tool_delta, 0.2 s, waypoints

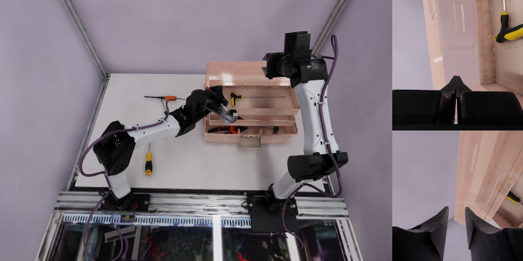R 249 543 615, 7 59 80, 6 80 -60, 27. L 91 654 602, 72 13 68, -9 99 -9, 0. Camera 944, -1 85 52, 100 1 0

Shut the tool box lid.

R495540512483497503499 L500497500502500500500
